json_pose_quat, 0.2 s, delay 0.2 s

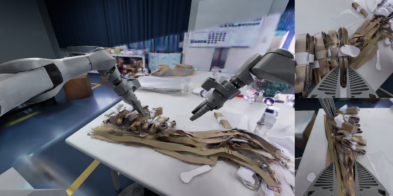R 290 -228 226, 24 50 -83, 89 -45 -1, 58. L 357 49 188, 2 -51 -86, -79 -54 30, 15. Base. Camera -239 24 608, 89 0 -46, -1 -100 -1
{"right": {"position": [0.290, -0.228, 0.226], "rotation": [0.156, -0.817, -0.500, -0.242], "gripper": 0.058}, "left": {"position": [0.357, 0.049, 0.188], "rotation": [0.231, 0.869, -0.420, 0.125], "gripper": 0.015}, "base": [0.000, 0.000, 0.000]}

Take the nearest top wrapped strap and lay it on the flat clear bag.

{"right": {"position": [0.275, -0.180, 0.243], "rotation": [0.168, -0.781, -0.554, -0.231]}, "left": {"position": [0.328, 0.037, 0.199], "rotation": [0.213, 0.804, -0.538, 0.135], "gripper": 0.000}, "base": [0.000, 0.000, -0.001]}
